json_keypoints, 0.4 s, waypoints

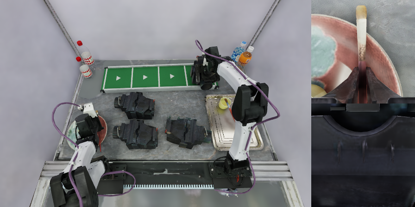R 480 -244 90, 46 -1 -89, 0 -100 1, 79. L 259 380 38, 79 21 -58, 25 -97 -1, 7. Camera -104 34 853, 50 2 -87, -2 -100 -3
{"right": {"points": [424.6, -242.4, 196.4, 480.0, -194.4, 89.4, 480.2, -292.9, 90.7]}, "left": {"points": [164.6, 355.2, 107.6, 262.7, 367.3, 38.2, 255.8, 393.6, 38.4]}}

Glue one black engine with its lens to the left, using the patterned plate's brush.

{"right": {"points": [430.2, -241.0, 168.0, 490.1, -213.1, 63.8, 490.2, -270.6, 64.4]}, "left": {"points": [164.6, 354.3, 120.2, 261.7, 368.7, 50.3, 256.8, 388.1, 50.4]}}
